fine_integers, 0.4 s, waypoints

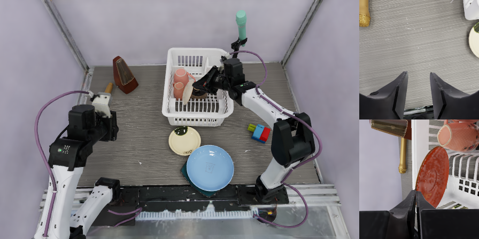R 420 -44 224, 61 66 -43, -1 -54 -84, 3. L 197 272 267, 76 -12 -64, -16 -99 0, 33. Camera -176 16 958, 50 1 -87, -1 -100 -2
42048,-4440,22353,-20543,3936,-6896,274,19689,27219,26659,27732,-2311,13065,3286

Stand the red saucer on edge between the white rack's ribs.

43296,-2930,21007,-22287,2641,-7172,0,19662,27212,26634,27728,-2294,13068,3240
